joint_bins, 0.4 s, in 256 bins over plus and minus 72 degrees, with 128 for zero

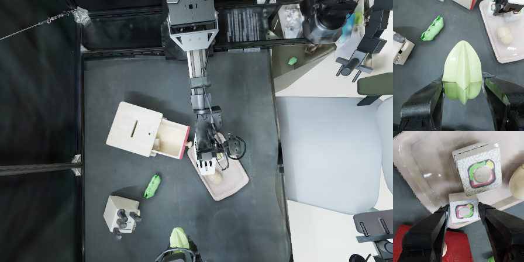R joints 3 26 5 -1 53 -88, -21 -10 30, 1 9 -100, -4 100 9, 35. L joints 11 -44 49 3 49 -5, 57 223 204, 14 -56 -82, -97 -24 0, 43. Camera -1 -1 810, -1 -12 -99, -100 7 0

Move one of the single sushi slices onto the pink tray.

128 128 128 128 129 128 184 128 128 128 128 128 128 119
